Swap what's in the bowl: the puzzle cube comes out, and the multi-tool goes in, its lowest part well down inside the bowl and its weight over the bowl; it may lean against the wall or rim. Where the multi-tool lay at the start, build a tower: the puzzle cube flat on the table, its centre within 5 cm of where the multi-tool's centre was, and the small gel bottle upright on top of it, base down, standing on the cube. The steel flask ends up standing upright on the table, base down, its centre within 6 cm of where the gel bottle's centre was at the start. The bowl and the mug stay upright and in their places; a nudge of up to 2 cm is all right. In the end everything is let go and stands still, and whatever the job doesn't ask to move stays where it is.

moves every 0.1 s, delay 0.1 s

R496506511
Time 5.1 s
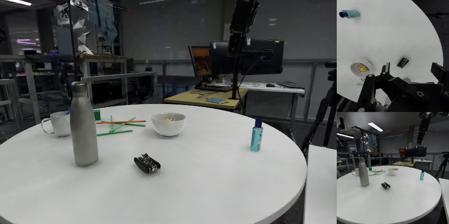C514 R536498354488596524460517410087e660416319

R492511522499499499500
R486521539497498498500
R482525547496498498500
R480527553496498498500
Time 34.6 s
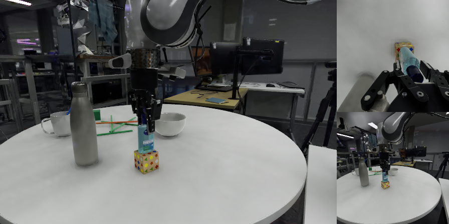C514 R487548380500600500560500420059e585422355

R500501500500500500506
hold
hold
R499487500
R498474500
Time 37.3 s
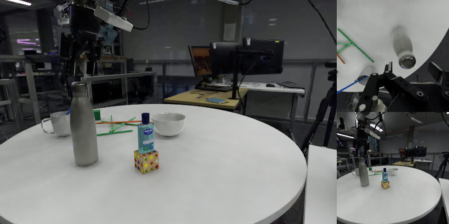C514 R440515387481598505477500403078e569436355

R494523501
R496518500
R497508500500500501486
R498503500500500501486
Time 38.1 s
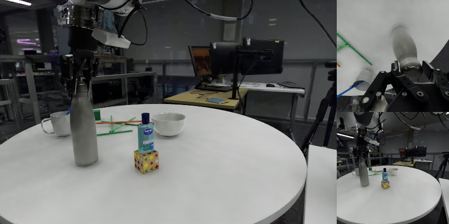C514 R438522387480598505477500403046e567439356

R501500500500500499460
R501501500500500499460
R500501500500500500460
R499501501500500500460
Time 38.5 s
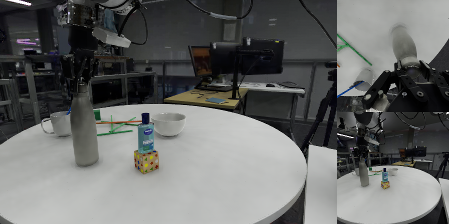C514 R438522387480598505477500403043e567439356

hold
hold
hold
hold
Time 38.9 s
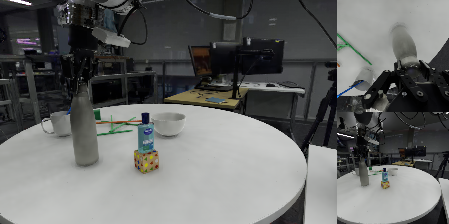C514 R438522387480598504477500403043e567438356

hold
R502489501
R504477502
R517466508
R530463513
R547478520
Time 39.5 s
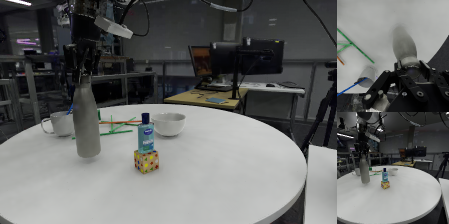C514 R447511392481598505477500403043e574431356

R554491523
R557500522
R558499520
R558497516
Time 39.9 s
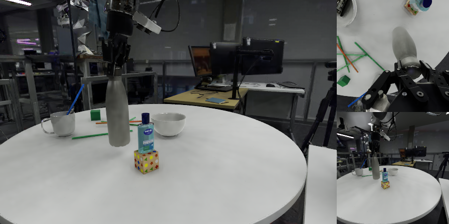C514 R470511402481598505477500403043e590419356

R559497515
R560497513
R560497512
R561497509
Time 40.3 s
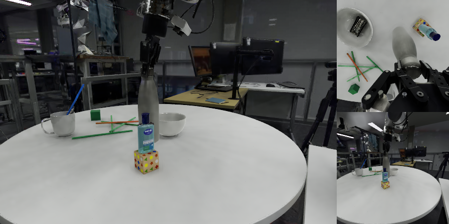C514 R495511408481598505477500403043e607411352

R561498508
R561498506
R560498505
R560498504
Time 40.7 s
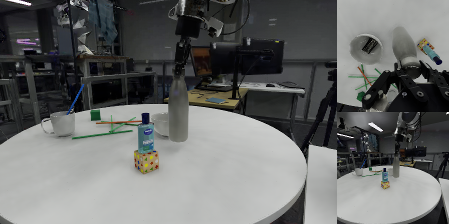C514 R520511411481598504477500403043e625408346

R561498504
R561498503
R561498502
R562499501
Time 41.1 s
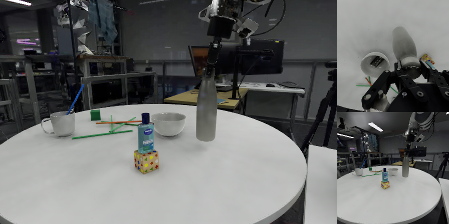C514 R542511412481598504477500403043e641408338

R562499500
R561499500
R561499499
R556504500
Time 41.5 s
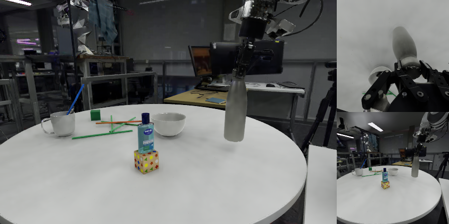C514 R570512413481598504477500403043e657414326

R552509499
R532516499
R517518499
R502516500
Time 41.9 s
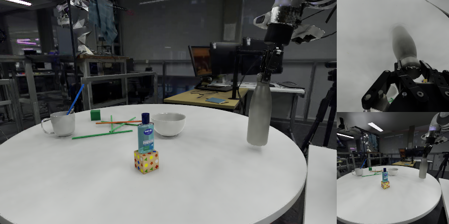C514 R583518413481598504477500403043e663417320

R500513501
R499505500
hold
R498498500
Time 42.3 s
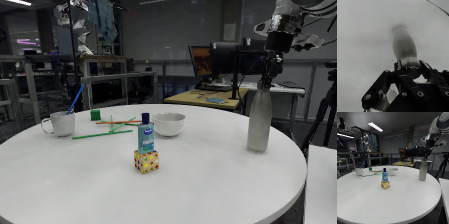C514 R583521413481598504477500403043e662417321

R498498500
R498498499
R499499499
hold
hold
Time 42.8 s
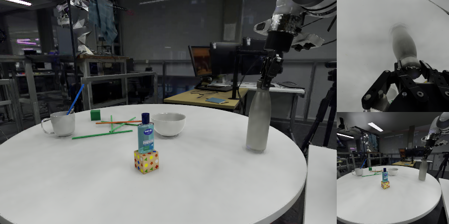C514 R583521413480598505477500403043e663417320

hold
hold
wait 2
R500500500500500500534
R500499500500500500534
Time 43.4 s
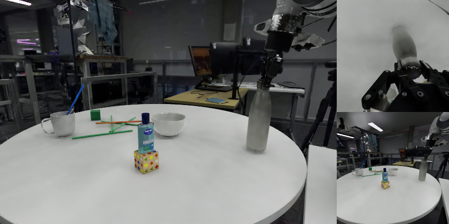C514 R583521413480598505477500403047e663417320

R500499500500500500534
R500500499500500500527
R502490499500500500518
R505478499500500500510
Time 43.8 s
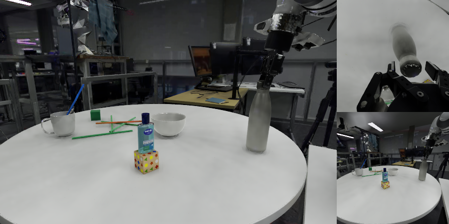C514 R583518413479598505477500403077e665419318

R508461498
R509454498
R505461498
R503471499
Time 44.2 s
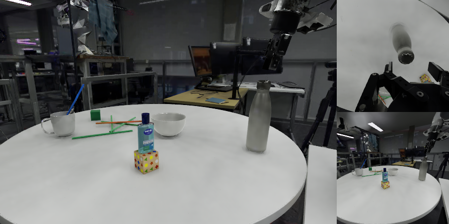C514 R585502412479598505477500403077e668422314

R501489500
R500496500
hold
hold
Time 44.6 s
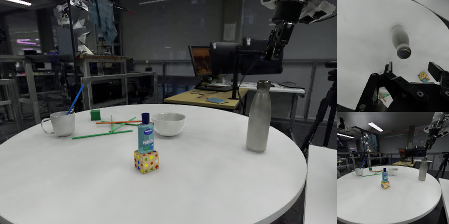C514 R585500412480598504477500403077e669423313

hold
hold
hold
hold
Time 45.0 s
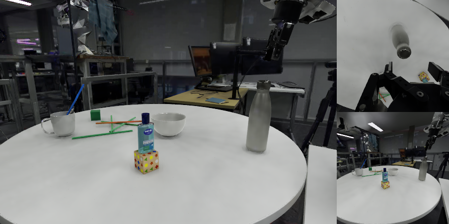C514 R585500412480598504477500403077e669423313

hold
hold
hold
hold
